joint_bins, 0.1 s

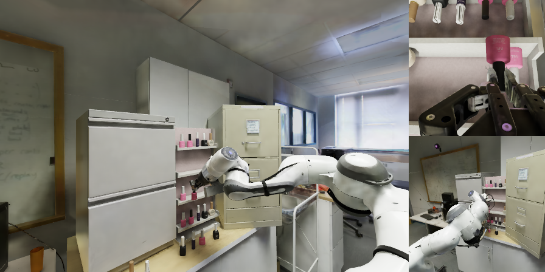R joints -78 60 94 -108 -101 135 52, 764 -69 294, 80 -6 -60, 7 100 0, 16. Camera 35 452 573, 77 -63 1, -63 -77 -1

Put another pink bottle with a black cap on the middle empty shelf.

133 131 126 135 128 128 123 0
